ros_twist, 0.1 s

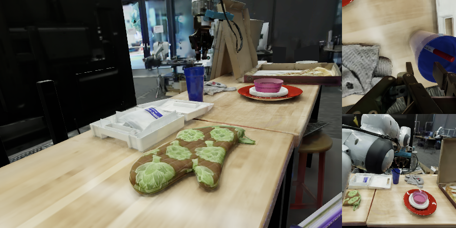R 690 -30 191, -1 7 -100, -18 98 7, 35. Camera -69 587 270, 82 -48 -32, -52 -85 -8

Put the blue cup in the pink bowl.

twist: {linear: {x: 0.000, y: 0.000, z: 0.000}, angular: {x: 0.00, y: 0.00, z: 0.00}}
gripper: {position: 0.034}
